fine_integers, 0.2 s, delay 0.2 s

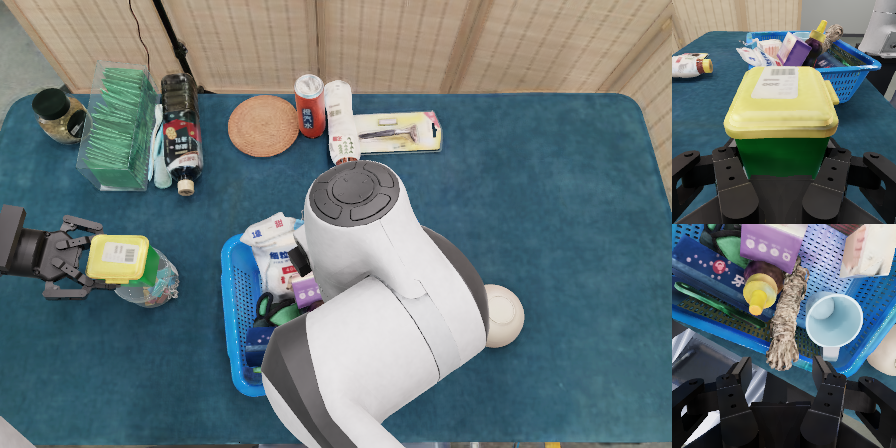R 259 -19 217, -14 -8 -99, 63 -77 -2, 55. L 345 392 118, 6 -92 -39, -100 -7 1, 57. Camera 148 7 854, 38 3 -92, 9 -100 0
25946,-1912,21730,29168,10450,-2454,5457,34532,39217,11788,15614,-14530,10235,5689

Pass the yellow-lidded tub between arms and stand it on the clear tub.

25050,-2482,16823,29835,7661,-3036,5513,34555,39253,11870,15619,-14504,10276,3402
